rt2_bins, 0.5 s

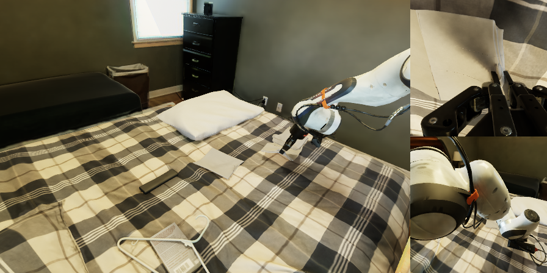R 640 -352 78, 31 12 -94, -33 95 1, 11. Camera 189 544 693, 65 -56 -52, -63 -78 5

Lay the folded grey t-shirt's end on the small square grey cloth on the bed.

0 129 129 129 128 128 128 255
